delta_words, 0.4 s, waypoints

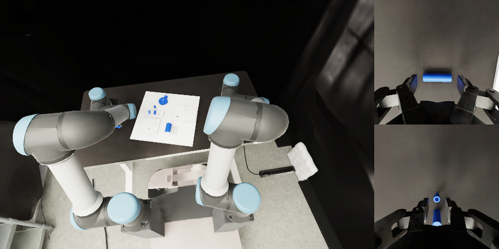R 201 1009 714, 0 100 0, 99 0 -15, 28. L -469 1041 667, 0 100 1, 99 0 -14, 63. Camera 1076, -2 85 53, 100 2 0

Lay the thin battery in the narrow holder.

R right 0 tipaway 0 close 1 L down 9 near 2 tipaway 0 open 1
